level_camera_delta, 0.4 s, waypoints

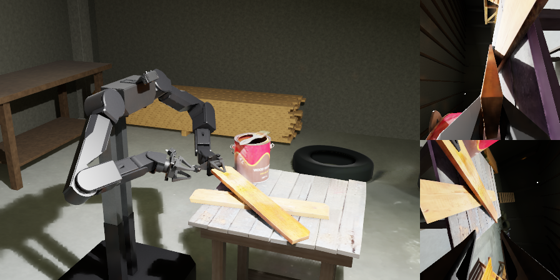R -80 727 1608, 95 32 5, 31 -89 -32, 44. L 62 820 1813, 53 11 -84, -6 99 9, 17. Base. Camera 888, 0 34 94, 100 0 0

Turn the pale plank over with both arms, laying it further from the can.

R480541524490502492501 L491497502496501498483 B500500500
